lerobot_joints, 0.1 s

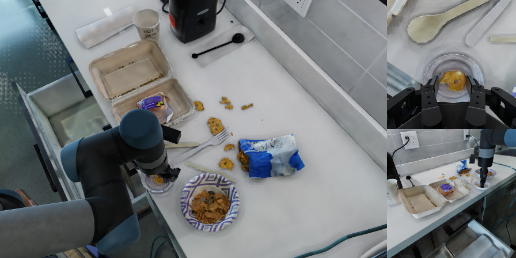R joints -207 -93 132 -129 -90 -47, 403 -52 25, 1 0 -100, 34 -94 0, 43. Camera 265 -299 815, 35 30 -89, 65 -76 0
{"j1.pos": -206.7, "j2.pos": -93.3, "j3.pos": 132.0, "j4.pos": -129.2, "j5.pos": -89.8, "j6.pos": -46.7, "grip.pos": 51}

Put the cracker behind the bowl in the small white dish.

{"j1.pos": -206.7, "j2.pos": -93.0, "j3.pos": 131.9, "j4.pos": -129.1, "j5.pos": -89.8, "j6.pos": -46.7, "grip.pos": 51}
